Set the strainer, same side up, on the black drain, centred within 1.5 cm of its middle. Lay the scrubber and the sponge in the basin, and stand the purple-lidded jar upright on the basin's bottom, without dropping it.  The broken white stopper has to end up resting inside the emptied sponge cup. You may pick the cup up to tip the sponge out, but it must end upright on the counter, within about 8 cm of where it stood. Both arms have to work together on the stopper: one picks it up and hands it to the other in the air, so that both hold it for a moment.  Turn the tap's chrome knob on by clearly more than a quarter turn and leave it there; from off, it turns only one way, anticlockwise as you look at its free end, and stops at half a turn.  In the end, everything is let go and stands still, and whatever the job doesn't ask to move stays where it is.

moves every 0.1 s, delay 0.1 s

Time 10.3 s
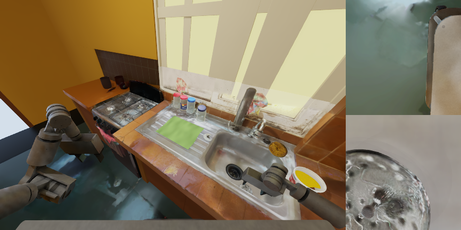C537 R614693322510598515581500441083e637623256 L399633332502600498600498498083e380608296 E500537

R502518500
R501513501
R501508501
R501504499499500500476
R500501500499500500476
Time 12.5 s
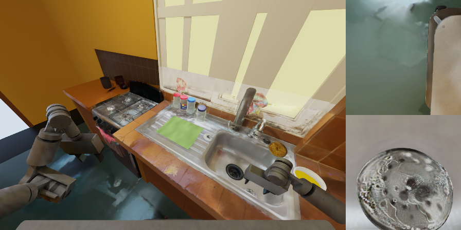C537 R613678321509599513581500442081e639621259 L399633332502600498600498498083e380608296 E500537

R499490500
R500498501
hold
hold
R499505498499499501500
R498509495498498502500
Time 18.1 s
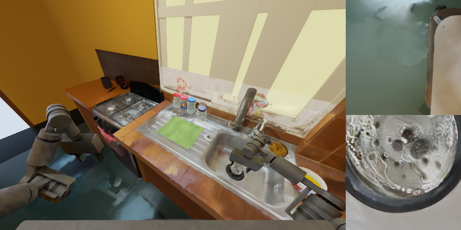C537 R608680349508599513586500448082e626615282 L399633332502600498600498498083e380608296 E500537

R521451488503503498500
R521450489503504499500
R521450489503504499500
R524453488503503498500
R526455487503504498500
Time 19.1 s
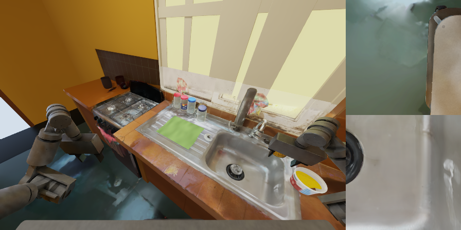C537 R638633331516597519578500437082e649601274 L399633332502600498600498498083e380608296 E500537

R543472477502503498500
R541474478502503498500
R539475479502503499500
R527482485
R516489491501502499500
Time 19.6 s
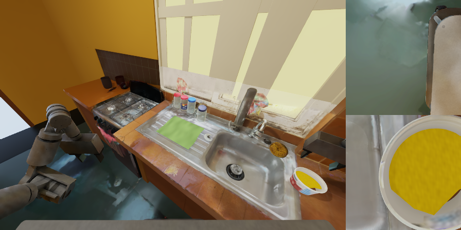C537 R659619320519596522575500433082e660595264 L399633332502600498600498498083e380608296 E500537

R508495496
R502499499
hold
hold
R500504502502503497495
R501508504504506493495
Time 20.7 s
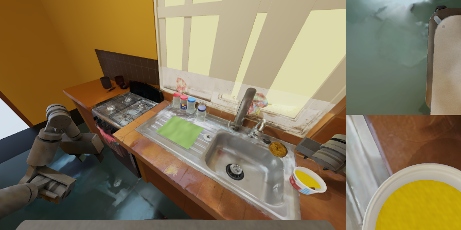C537 R662628325564572526542495409051e652604264 L399633332502600498600498498083e380608296 E500537

R497527509512520476483
R498526507508515483486
R499523505505510489490
R501519502503505494494
R501518501
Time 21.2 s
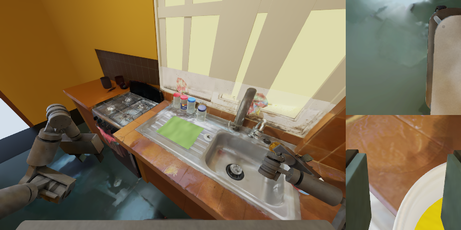C537 R662641328587547516517500402027e640614270 L399633332502600498600498498083e380608296 E500537

R502512500
R501507499
R500504499500500500474
R500501500500500500474
R500500500500500500490
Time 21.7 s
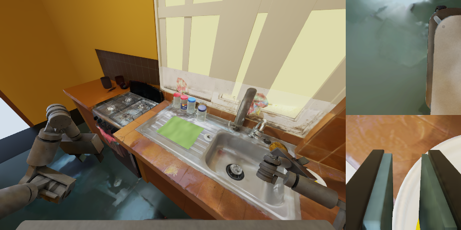C537 R663645328587547515517501401007e639615269 L399633332502600498600498498083e380608296 E500537

hold
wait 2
R499496501
R499491501
R495483503
R492477507501498501498
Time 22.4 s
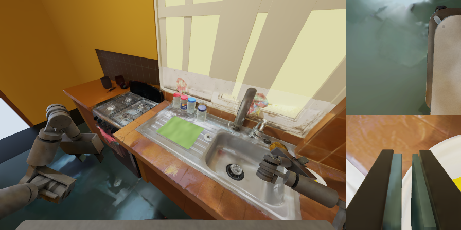C537 R662642328587547515517500401003e639614269 L399633332502600498600498498083e380608296 E500537

R477484521505487503498
R464492532507478504498
R464501533510479507498
R467506532512481509498
R475513526514487512498
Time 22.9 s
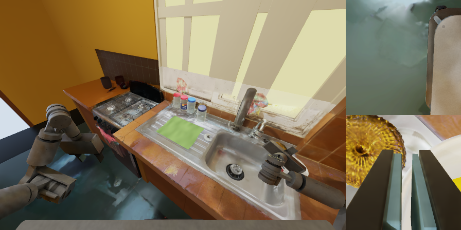C537 R644637345570550550547520414003e641614268 L399633332502600498600498498083e380608296 E500537

R484519522516494515498
R492524519516499518498
R496528516517503521498
R499529513517505522498
R501529511517506522498
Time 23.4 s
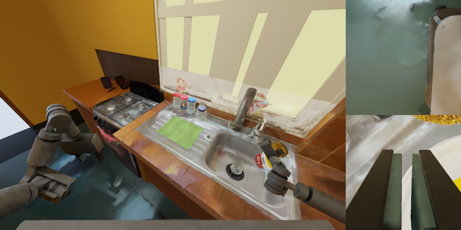C537 R638650356549552569532563429003e643617258 L399633332502600498600498498083e380608296 E500537

R502528508516509522498
R502528505515510523498
R503526502514511523498
R505524500513513523498
R504523499513514523498
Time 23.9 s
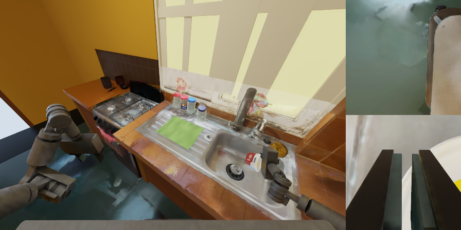C537 R640665359541551576485586451003e639623248 L399633332502600498600498498083e380608296 E500537

R504524498513514523498
R503518498512513522498
R502513498511513521498
R501509498511513521498
R501506498510513520498
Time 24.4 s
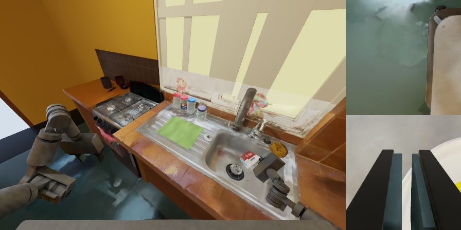C537 R641673358540550577443579477003e632629243 L399633332502600498600498498083e380608296 E500537

R502504499510513519498
R501503499510512518498
R501503499506508513498
R500502499504505508498
R500500499502503504498
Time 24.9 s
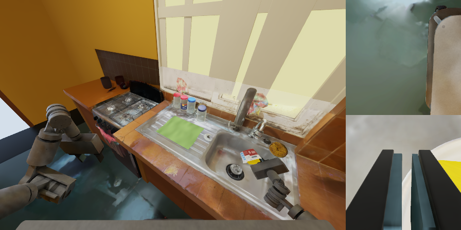C537 R642674358540550577419559504003e626633240 L399633332502600498600498498083e380608296 E500537

hold
hold
hold
hold
hold
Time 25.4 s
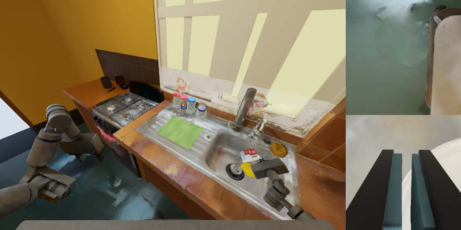C537 R642675357540551576418558504003e626633240 L399633332502600498600498498083e380608296 E500537

hold
hold
R499495501498497496498
R498491502496495491498
R497483503492490483498
R495477504488485476498
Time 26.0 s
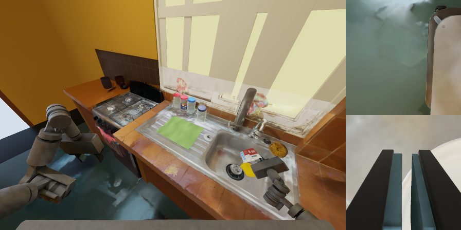C537 R641671358540551576428569492003e629631242 L399633332502600498600498498083e380608296 E500537

R496478504487483474498
R497482502485482473498
R498485501485483472498
R498486501485483472498
R499485499484484472498
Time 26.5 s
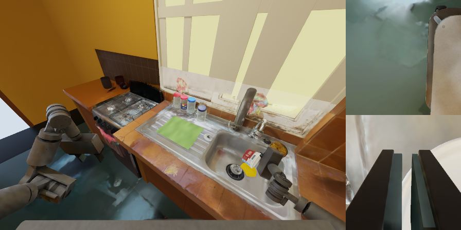C537 R639662359541551576475586456003e638625247 L399633332502600498600498498083e380608296 E500537

R500483497484485472498
R499479494482487473498
R500476491481489473498
R501470488480490473498
R502466484479493473498
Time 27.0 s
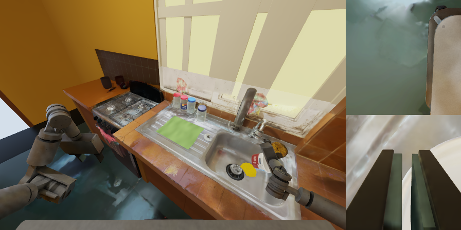C537 R639651354550553569533562428003e643618257 L399633332502600498600498498083e380608296 E500537

R506468481481497476498
R511472478482499479498
R521481474484505485498
R530487471488510490498
R537494468491514493498
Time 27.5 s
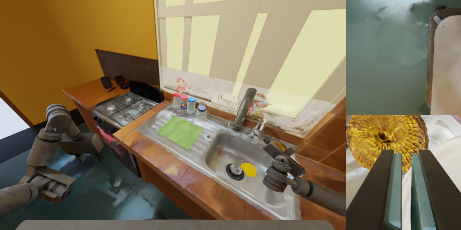C537 R649637339573550546546514412003e644613266 L399633332502600498600498498083e380608296 E500537

R542499465493517495498
R542501465493517496498
R541502466494517497498
R528507477496511498498
R515513488497505498498
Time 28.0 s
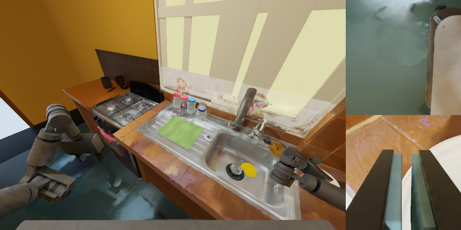C537 R670637323586548517518502402003e647611263 L399633332502600498600498498083e380608296 E500537

R508515494
R503515497
R502511498
R501507498
R500503499500500500524
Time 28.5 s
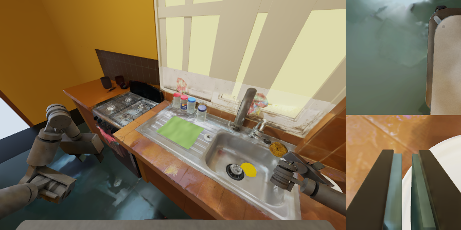C537 R672644321587548515517501401003e647612260 L399633332502600498600498498083e380608296 E500537

R500501500500500500524
R500501500500500500512
hold
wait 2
R500496500
R500492499
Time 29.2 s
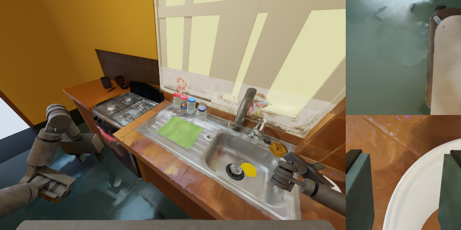C537 R672644321587547515517501401026e648612260 L399633332502600498600498498083e380608296 E500537

R499484500499499500500
R498477501499498501500
R492480514499491503512
R487484526498485504512
R485486533497481506517
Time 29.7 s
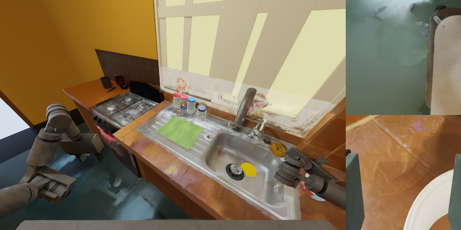C537 R669634326582551524529498404038e650608262 L399633332502600498600498498083e380608296 E500537

R483488537496478507514
R483488537497478506518
R482488537497478506514
R483489535496479506516
R485489533497481506513
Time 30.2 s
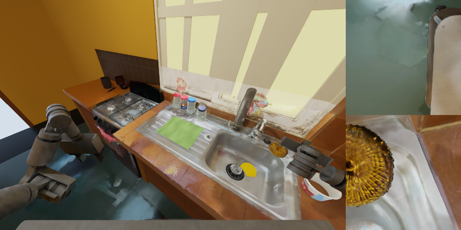C537 R659629345560563549565497424069e655602264 L399633332502600498600498498083e380608296 E500537

R491491522498487504508
R495494513499493502505
R498498506500497501500
hold
hold
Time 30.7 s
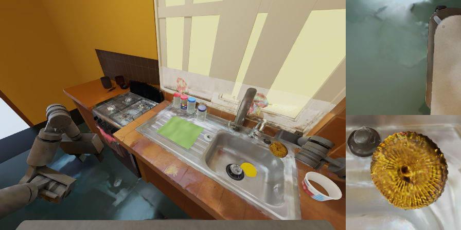C537 R655626354547567557577500436081e657598264 L399633332502600498600498498083e380608296 E500537

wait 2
R502506502500497500500
R505512503501495499500
R511525503501490499500
R515537506501485499500
R521542504501485498500
